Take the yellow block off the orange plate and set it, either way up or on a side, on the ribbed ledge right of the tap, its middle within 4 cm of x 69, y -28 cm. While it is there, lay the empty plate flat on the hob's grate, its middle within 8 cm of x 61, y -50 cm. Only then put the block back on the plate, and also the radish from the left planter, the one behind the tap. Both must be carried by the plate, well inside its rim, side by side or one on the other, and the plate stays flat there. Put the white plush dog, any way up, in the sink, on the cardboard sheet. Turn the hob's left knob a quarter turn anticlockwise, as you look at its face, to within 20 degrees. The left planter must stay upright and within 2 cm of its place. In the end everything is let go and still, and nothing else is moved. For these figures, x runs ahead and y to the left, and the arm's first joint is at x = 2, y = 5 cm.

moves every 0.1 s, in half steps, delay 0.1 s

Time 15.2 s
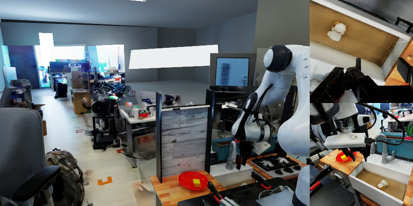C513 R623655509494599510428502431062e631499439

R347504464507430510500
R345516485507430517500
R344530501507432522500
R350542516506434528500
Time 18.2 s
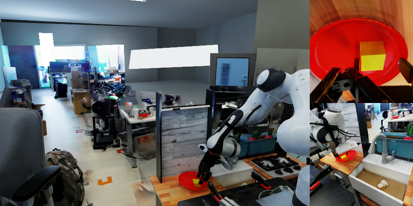C513 R564675506462592498500498400065e634527455

R492534516506508498500
R492530513506508498500
R494526512505506496500
R496520511505506496500
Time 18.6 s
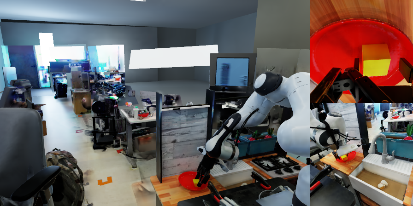C513 R562679506461592499499498400065e633531456

R498514511505506496500
R500508510505506496500
R502506509503506498500
R502506509503506498500
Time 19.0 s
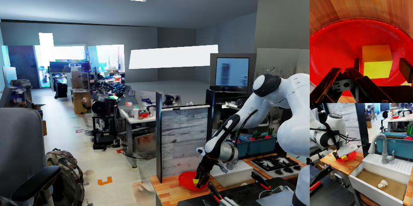C513 R561680507462592499499499400065e632532457

R502506506503506498500
R501504504
hold
hold
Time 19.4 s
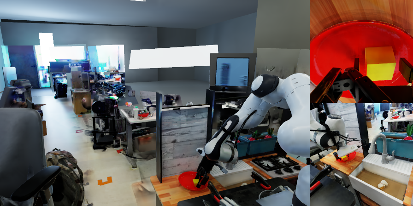C513 R562681508463593501497500400065e630533457

hold
hold
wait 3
R502498499500500500460
R502496499500500500460
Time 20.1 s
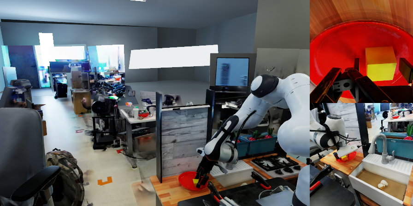C513 R562681508463593502496500400062e630533457

R502496499500500500460
R502496499500500500460
R502496499500500500460
R502494499500500500460
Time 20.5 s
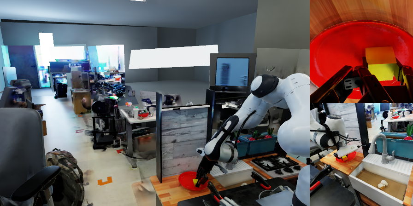C513 R562681508463593502496500400041e630533457

R504482499500500500460
R506468498500500500460
R515438497
R518410491
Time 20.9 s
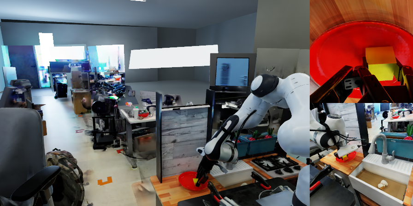C513 R562680509463593502496501400041e630531457

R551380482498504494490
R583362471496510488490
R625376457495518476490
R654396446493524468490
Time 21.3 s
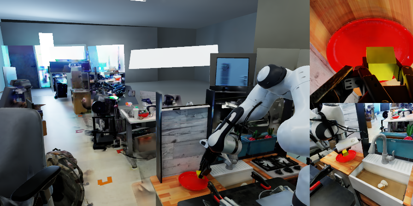C513 R569667511464593506492504400037e634520452

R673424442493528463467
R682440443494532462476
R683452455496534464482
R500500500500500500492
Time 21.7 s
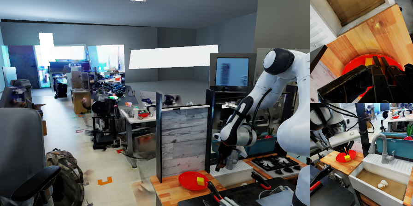C513 R595657507481598509478505403004e633504443

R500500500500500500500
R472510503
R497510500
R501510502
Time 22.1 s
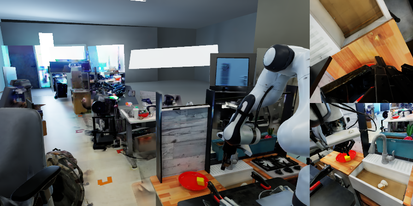C513 R598655506484598510476506403000e631500440

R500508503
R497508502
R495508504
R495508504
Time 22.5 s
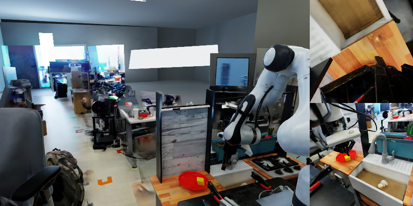C513 R599656506484598510475505403000e632501440

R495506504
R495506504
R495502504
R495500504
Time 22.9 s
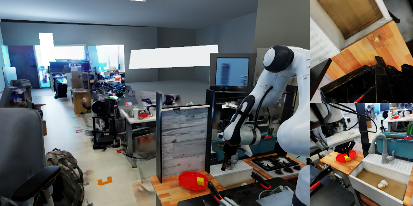C513 R599656506484598509476505403000e632501441

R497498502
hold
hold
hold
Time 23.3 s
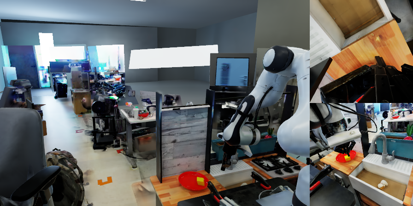C513 R598657506483598510476505403000e632502441

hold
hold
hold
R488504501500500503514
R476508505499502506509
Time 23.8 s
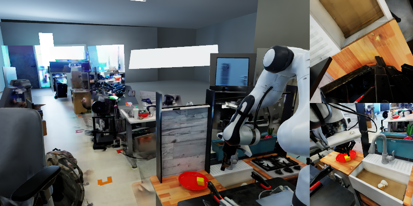C513 R598656506483598510476505403001e632502441

R453518510499502513524
R437526516500502517515
R425534523500504520534
R420538527501504522524
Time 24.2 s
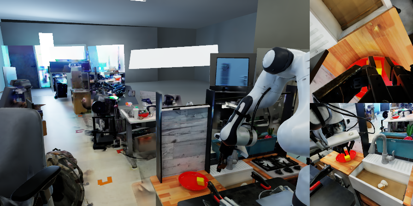C513 R591658507478597509476504403025e632504443

R421538528501504522531
R426536527501504522522
R442530523500504517520
R455526520501502514511
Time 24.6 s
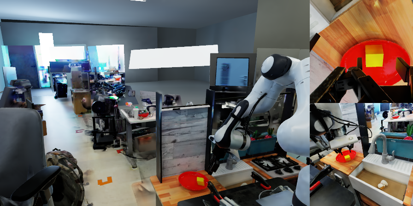C513 R578663510468594510473501404061e634512448

R475518516500502510507
R488510511499502506500
R496506508
R501502504
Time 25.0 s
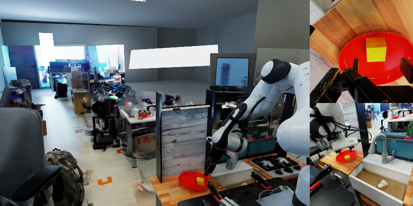C513 R575665512465593510472500404068e635516450

hold
hold
hold
hold
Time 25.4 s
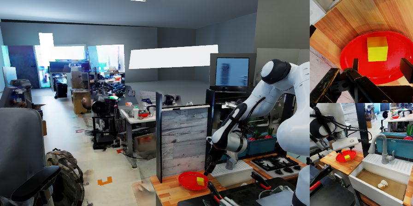C513 R575664512465593511472500404068e636517450

hold
hold
R493514498500496500500
R488526497
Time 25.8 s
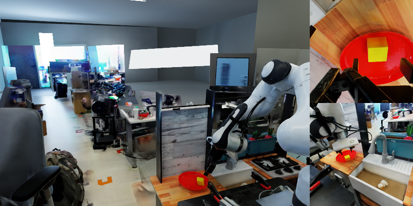C513 R575665512464593510472500404068e636518451

R482542496500494500500
R476554498500494500500
R477558502502494499500
R478558507
